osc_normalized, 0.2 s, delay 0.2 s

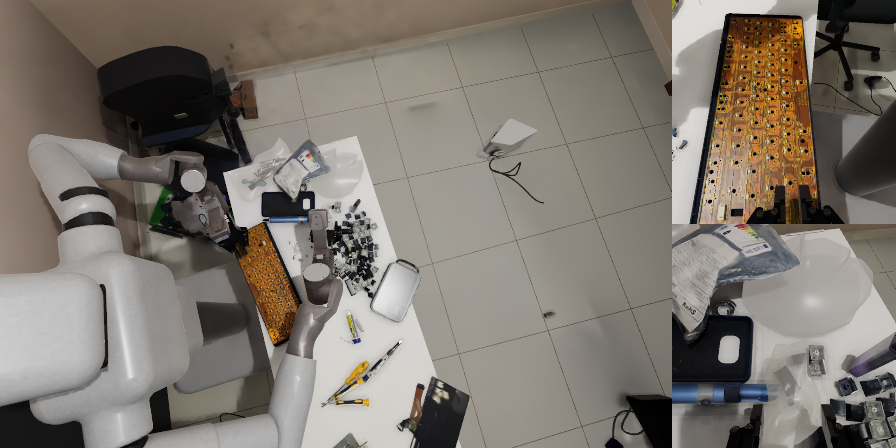R 457 158 52, 25 68 -69, 96 -28 8, 48. L 195 150 59, 12 -75 -65, -99 -15 0, 11. Camera 409 -80 1132, 7 21 -97, 96 -29 1

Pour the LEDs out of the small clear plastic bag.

[0.066, 0.027, -0.037, -0.038, 0.058, -0.208, -0.27, 0.000, 0.000, 0.000, 0.000, 0.000, 0.000, 0.69]
